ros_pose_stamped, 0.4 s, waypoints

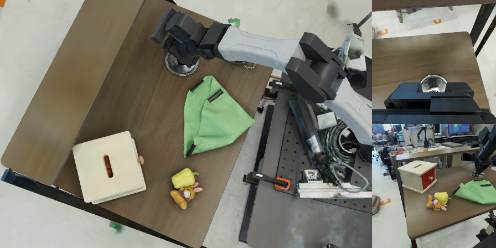R 549 -126 20, 50 -12 -85, -22 -97 1, 15. Camera 417 316 1199, 6 -22 -97, -96 -28 1
pose: {position: {x: 0.5489, y: -0.1262, z: 0.0200}, orientation: {x: 0.957, y: -0.108, z: 0.267, w: 0.035}}
gripper: {position: 0.0149}

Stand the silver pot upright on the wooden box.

pose: {position: {x: 0.5517, y: -0.1292, z: 0.0542}, orientation: {x: 0.947, y: -0.109, z: 0.298, w: 0.038}}
gripper: {position: 0.0382}
